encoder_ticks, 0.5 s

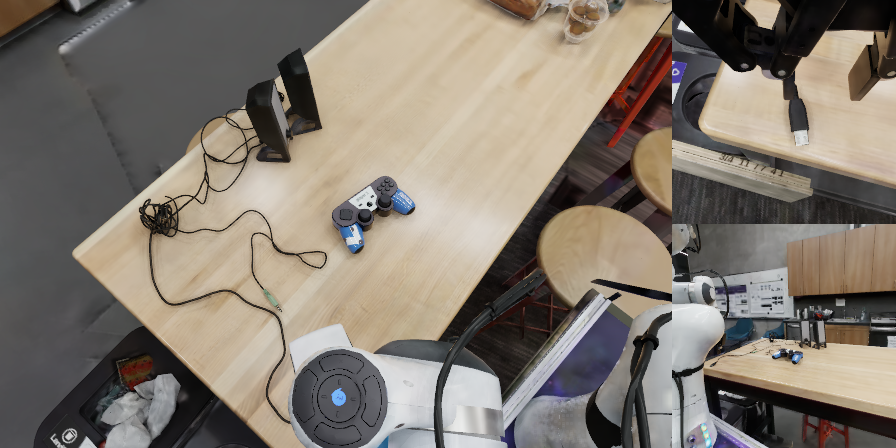R joints 33 -23 11 -160 3 137 20, 261 240 63, -1 -4 -100, 36 -93 4, 40. Camera 241 283 745, 32 -32 -89, -70 -72 1
2426,1789,2172,227,2086,3603,2275,40

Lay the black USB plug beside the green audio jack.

2455,1765,2159,198,2108,3633,2190,40
